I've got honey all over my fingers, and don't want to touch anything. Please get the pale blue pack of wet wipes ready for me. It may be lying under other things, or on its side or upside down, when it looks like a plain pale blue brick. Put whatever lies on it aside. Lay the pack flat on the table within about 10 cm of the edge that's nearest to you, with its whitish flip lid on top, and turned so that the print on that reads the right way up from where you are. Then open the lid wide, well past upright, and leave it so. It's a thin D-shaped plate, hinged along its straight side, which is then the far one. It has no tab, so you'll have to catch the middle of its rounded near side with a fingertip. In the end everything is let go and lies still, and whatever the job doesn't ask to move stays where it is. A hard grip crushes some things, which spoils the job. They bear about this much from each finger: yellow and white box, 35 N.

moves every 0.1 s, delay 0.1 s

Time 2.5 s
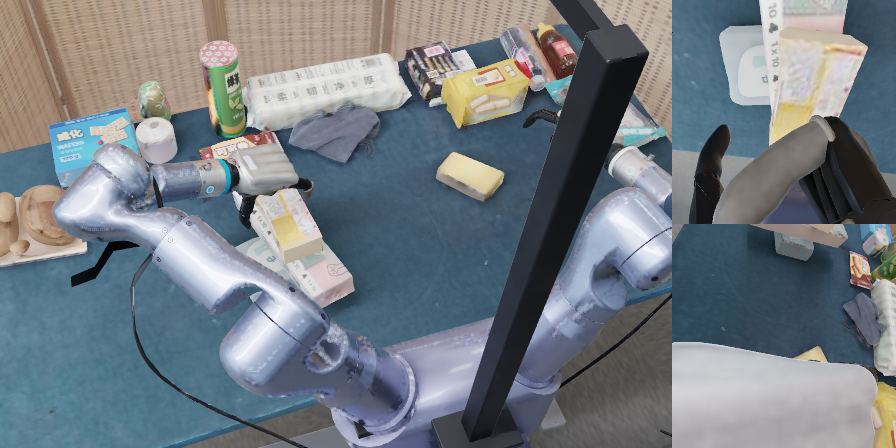C554 R592768479427568496460461583097e647690414 L479774453517596477586497552099e441680392

L506501505501505502500
L506502504500505502500
L507501504500505502500
L506502504501505502500
L504501502500503501500
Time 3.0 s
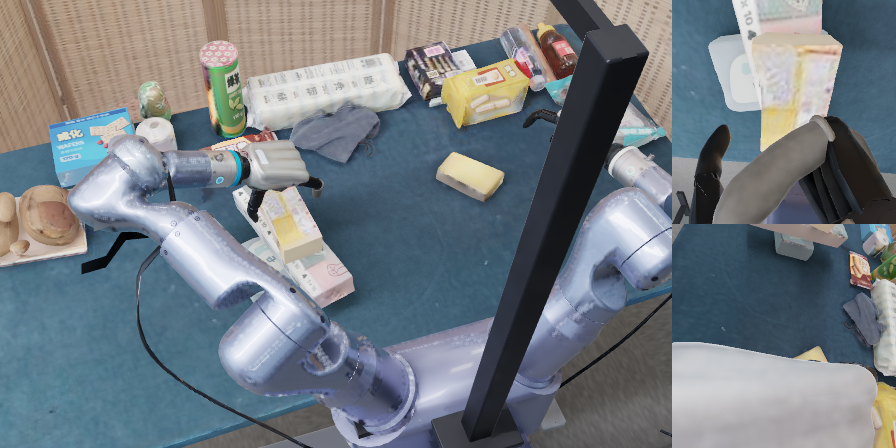C554 R592768479427568496460461583097e647690414 L482775456512597477590499544099e445682396

hold
hold
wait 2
L500507500
L500514500
L500518499
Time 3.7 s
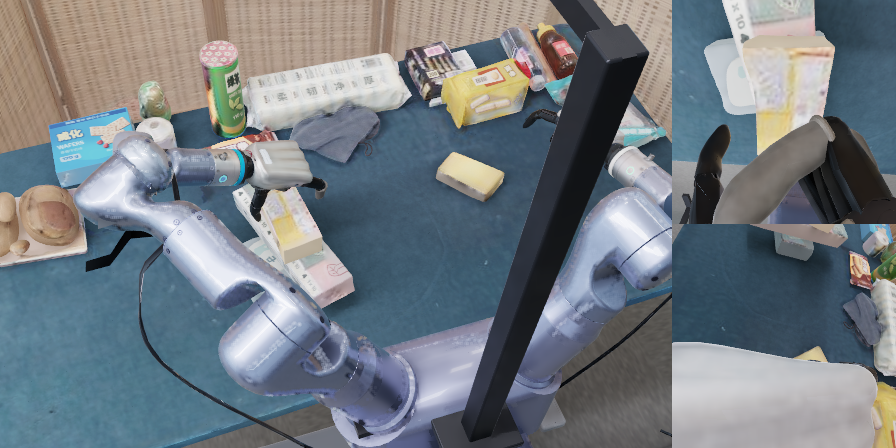C554 R592768479427568496460461583097e647690414 L483777457511597476591500542099e446684397

L499516500
L499514500
L499508500
L499506499
L499507500
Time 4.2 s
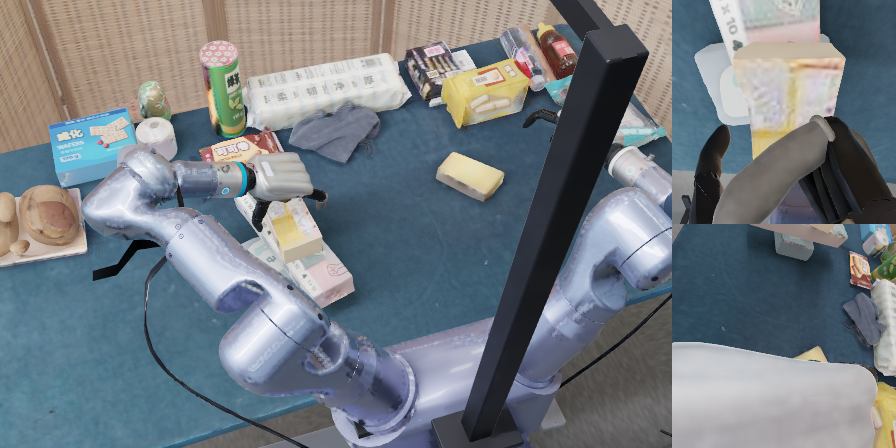C554 R592768479427568496460461583097e647690414 L483783456511597476591500542099e446690398

L499508499
L499508500
L499508500
L499507499
L499504499500500500460
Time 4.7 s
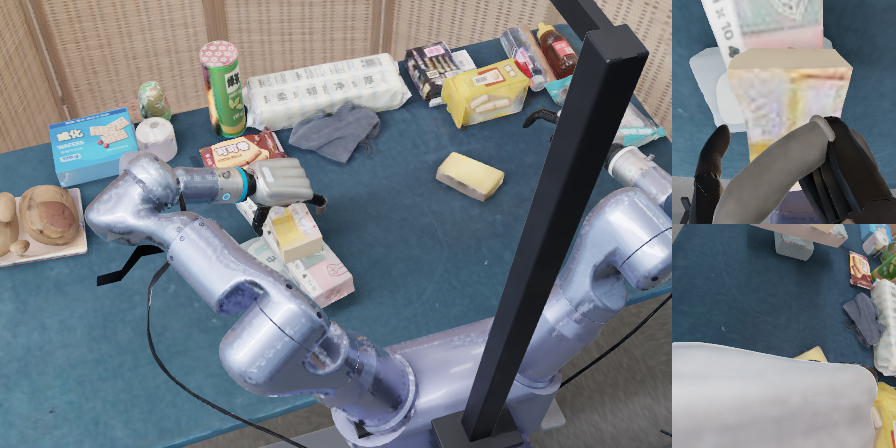C554 R592768479427568496460461583097e647690414 L483787456511597476591500542099e446693398

L499502500500500500460
L499501500500500500460
L499500500500500500460
L499500499500500500460
L499501499500500500460
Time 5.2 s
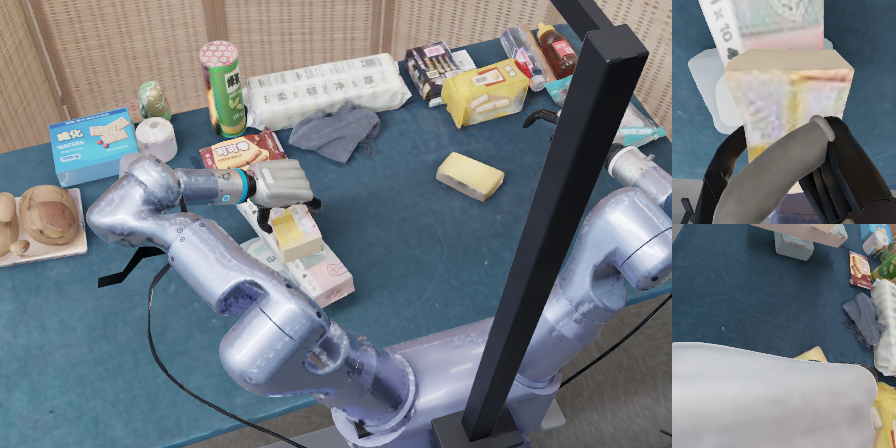C554 R592768479427568496460461583097e647690414 L483788457511597476591500542059e446693398

L499501499500500500460
L500500500
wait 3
L504482501
L508464502
L521470509
L532487511
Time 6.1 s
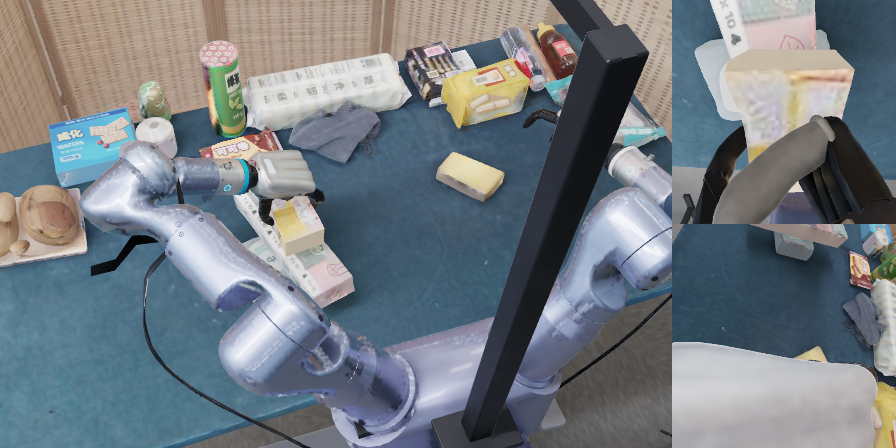C554 R592768479427568496460461583097e647690414 L485780457511597476591500542059e447687398

L535495509
L533502511
L534510511
L535513508
L521506506
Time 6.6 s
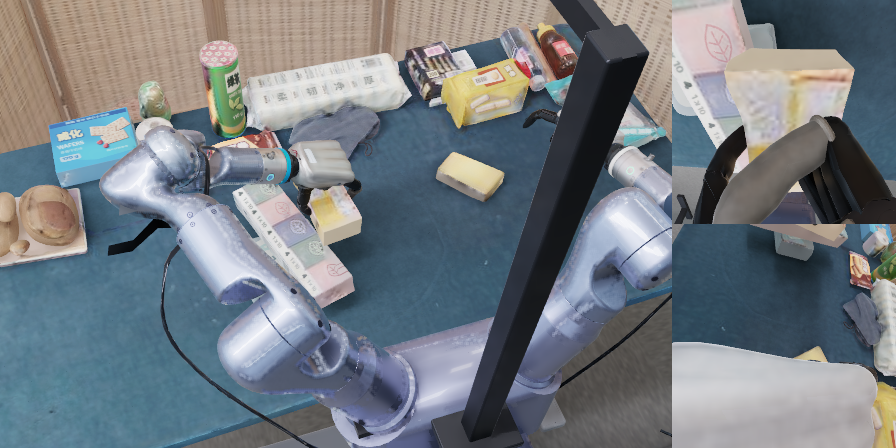C554 R592768479427568496460461583097e647690414 L502781461510597476591501542059e453686403

L519510506
L524517508
L531520507
L519510506
L515514506
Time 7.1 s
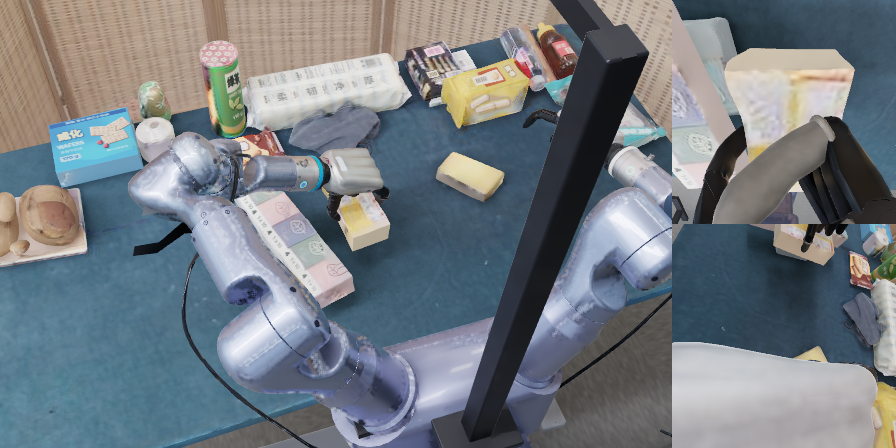C554 R592768479427568496460461583097e647690414 L513789464510596476591500541059e459693407

L517522508
L521525504
L514515504
L508513503
L505515503
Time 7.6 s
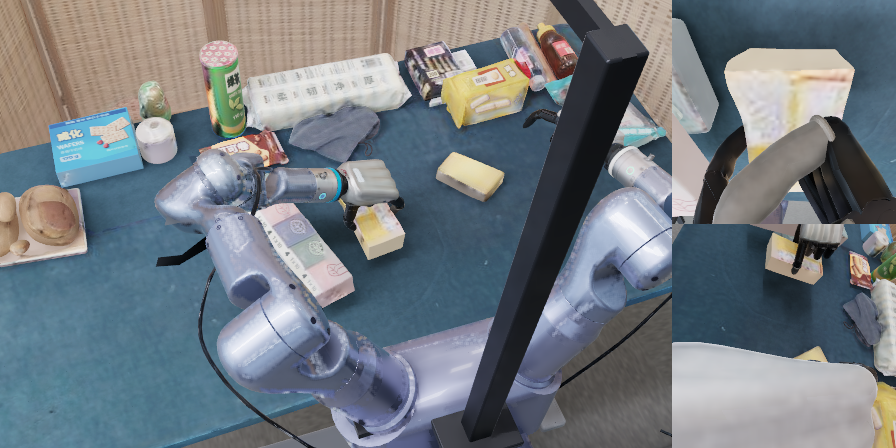C554 R592768479427568496460461583097e647690414 L520799466510597476591500542059e465703409

L504516500
L502512500
L502509500
L502507500
L501504500
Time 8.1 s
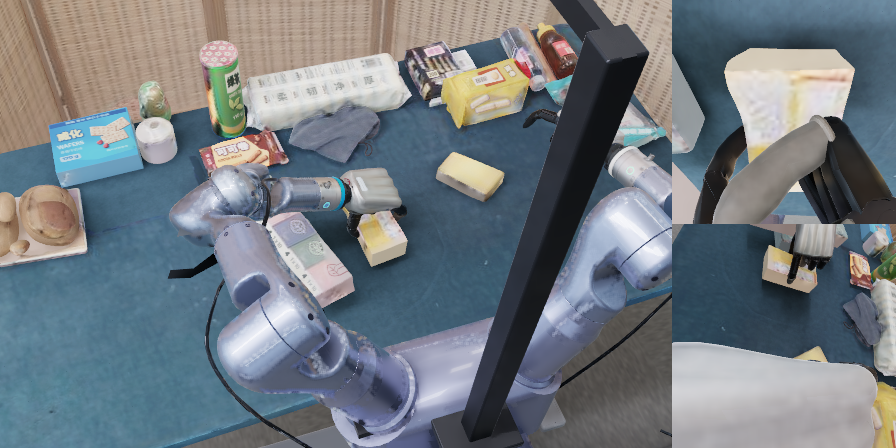C554 R592768479427568496460461583097e647690414 L521805467510597476591500542059e468710408

L501504500
L500506501
L500507500
L500506500
L501503500500499499540
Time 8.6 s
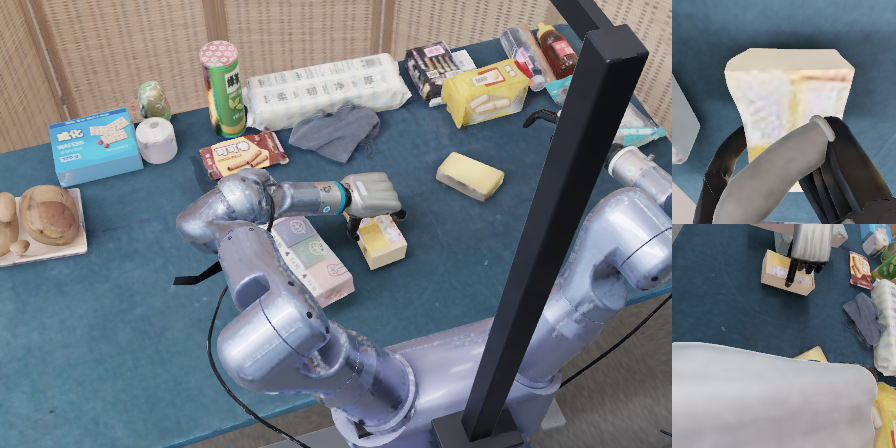C554 R592768479427568496460461583097e647690414 L521809467510597477591500542059e469713408

L501500500500499499540
L501499500500499499530
L500499501500500500510
L500499501500500500505
hold
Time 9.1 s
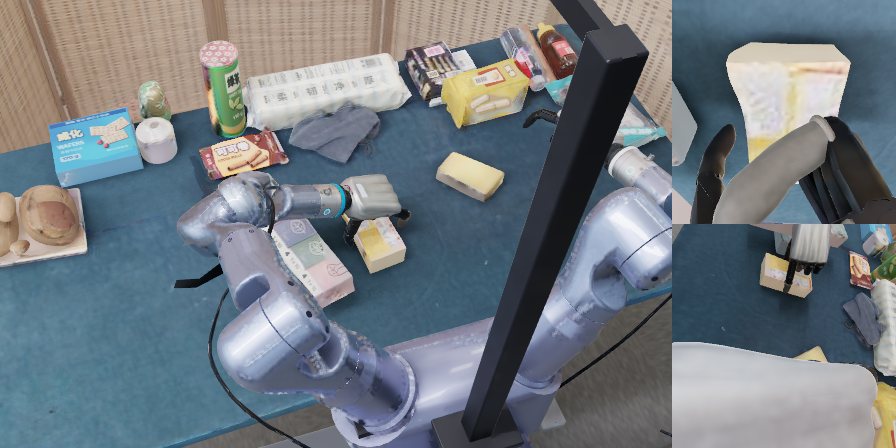C554 R592768479427568496460461583097e647690414 L521809467511597476591500542091e469713408

hold
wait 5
L500483500
L500466500
L490454500500497500500
L480452495500494500500
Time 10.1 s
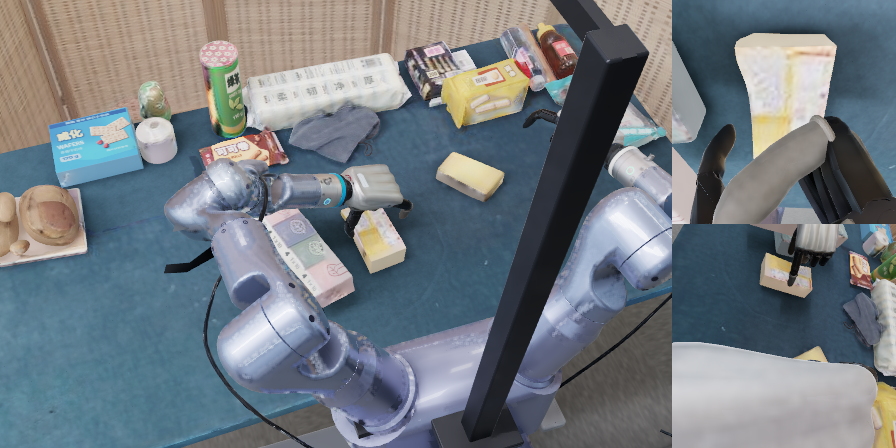C554 R592768479427568496460461583097e647690414 L521800466511597476591500542091e465705408

L471466493500494500500
L467481491500495500500
L466489489500496501500
L478493493499497500500
L476497492499497500500
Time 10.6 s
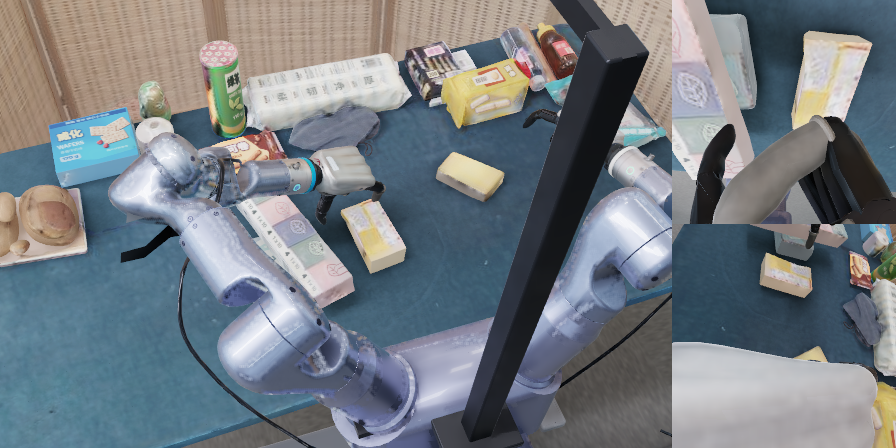C554 R592768479427568496460461583097e647690414 L508786462513597478587499549091e452689403

L469499488500497500500
L464500488500496501500
L475501491
L480502492499498500500
L480502493
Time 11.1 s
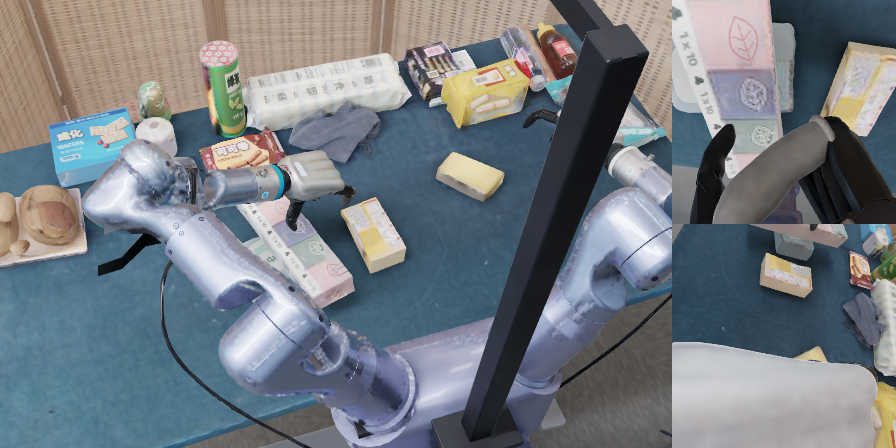C554 R592768479427568496460461583097e647690414 L495784458514597479585499553091e446686398

L479503494500498501500
L484502495
L487502495
L490502496499499500500
L489502497
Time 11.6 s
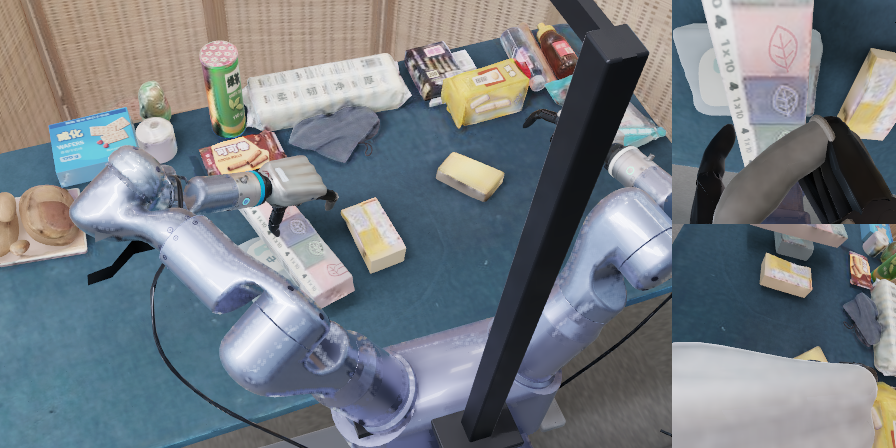C554 R592768479427568496460461583097e647690414 L488785456515597479584499554091e443686395

L490502497500498500500
L490502497
L491502496
L494501497
L495502498
